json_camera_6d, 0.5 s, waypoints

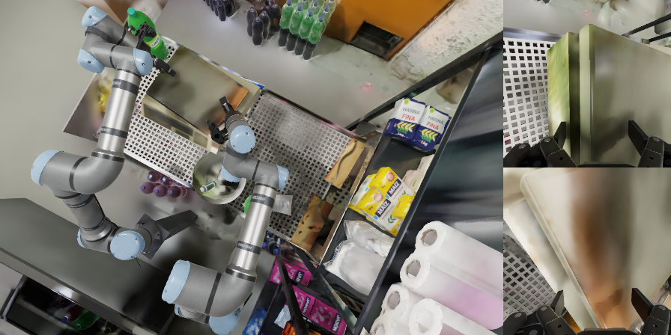R -87 -230 1062, -20 -49 85, -45 -73 -52, 88. L -338 -392 1082, 56 29 77, 65 42 -63, 82. Camera 1333, -1 -8 -100
{"right": {"position": [-0.087, -0.230, 1.062], "rotation": [-0.872, 0.484, 0.069, -0.445, -0.728, -0.521], "gripper": 0.088}, "left": {"position": [-0.338, -0.392, 1.082], "rotation": [0.505, -0.862, -0.047, 0.653, 0.417, -0.632], "gripper": 0.082}}

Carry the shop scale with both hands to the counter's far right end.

{"right": {"position": [-0.086, -0.233, 1.061], "rotation": [-0.869, 0.491, 0.066, -0.447, -0.720, -0.531], "gripper": 0.088}, "left": {"position": [-0.325, -0.392, 1.080], "rotation": [0.506, -0.861, -0.049, 0.645, 0.415, -0.642], "gripper": 0.082}}
